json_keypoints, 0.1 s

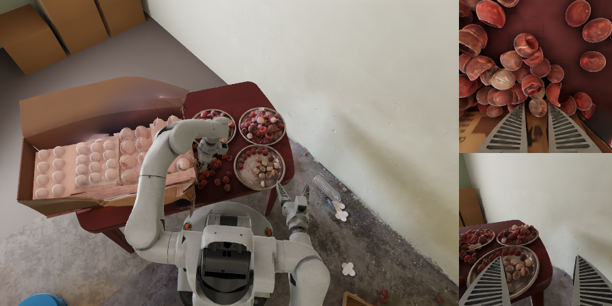R 360 -268 202, 94 -2 -35, -3 -100 0, 119. L 499 166 32, -9 26 -96, -96 -26 2, 35. Camera -152 -1 1328, 50 1 -87, 7 -100 2
{"right": {"points": [247.6, -265.2, 243.5, 362.0, -198.6, 202.0, 358.2, -337.7, 201.6]}, "left": {"points": [509.7, 134.3, 147.2, 471.9, 158.4, 32.4, 525.4, 173.0, 31.3]}}

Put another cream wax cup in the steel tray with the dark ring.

{"left": {"points": [511.7, 135.3, 145.9, 472.1, 158.1, 31.4, 526.7, 172.9, 29.5]}}
